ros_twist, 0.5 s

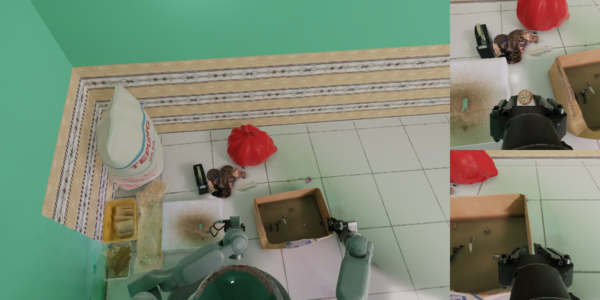R 458 -485 108, 61 7 -79, 12 -99 0, 14. L 403 -11 162, 45 1 -89, 3 -100 0, 36. Camera 69 21 1528, 47 1 -88, 4 -100 0

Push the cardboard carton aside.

right_twist: {linear: {x: 0.000, y: 0.001, z: 0.069}, angular: {x: 0.01, y: -0.01, z: 0.00}}
right_gripper: {position: 0.040}
left_twist: {linear: {x: -0.022, y: -0.090, z: -0.190}, angular: {x: -0.01, y: 0.01, z: -0.11}}
left_gripper: {position: 0.030}
